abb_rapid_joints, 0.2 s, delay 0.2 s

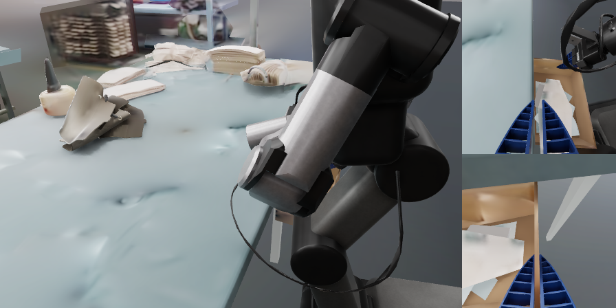R joints 51 -26 20 -78 128 27 73, -27 -387 -87, 60 -26 -76, -35 -93 5, 5. L joints -32 20 -77 -104 -136 -38 -65, 96 -208 76, -17 -79 -59, -98 21 0, 11. Camera 113 769 603, 15 -86 -49, -99 -17 0
T_ROB_R: MoveAbsJ [51.1,-25.9,19.9,-78.4,128.1,26.5,73.2], vmax, fine, tool0;
T_ROB_R: g_MoveTo 5.2;
T_ROB_L: MoveAbsJ [-32.1,19.8,-77.2,-103.7,-136.2,-37.8,-64.9], vmax, fine, tool0;
T_ROB_L: g_MoveTo 11.1;

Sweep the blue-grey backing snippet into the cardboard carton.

T_ROB_R: g_MoveTo 0.0;
T_ROB_L: MoveAbsJ [-36.0,36.7,-68.0,-115.0,-119.5,-40.7,-57.7], vmax, fine, tool0;
T_ROB_L: g_MoveTo 72.1;
